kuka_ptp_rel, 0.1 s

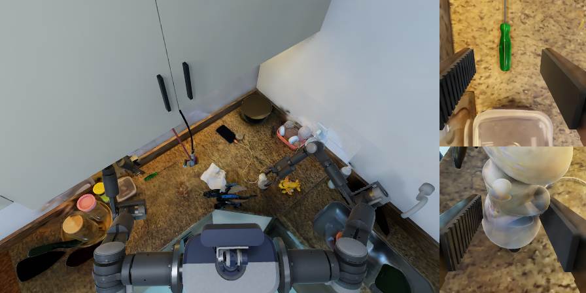R joints -40 52 44 -77 93 90 -78, 473 -229 101, -16 58 -80, 96 26 0, 49. L joints -126 -79 87 -103 -31 127 44, 532 463 159, 18 -28 -94, -84 -54 0, 54. Camera -87 35 1383, 53 -1 -85, -2 -100 0

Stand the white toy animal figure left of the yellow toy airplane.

R: PTP_REL {A1 -0.09, A2 -0.10, A3 0.00, A4 -0.20, A5 0.02, A6 -0.07, A7 0.07}
R: GRIP(44.8)
L: GRIP(55.1)
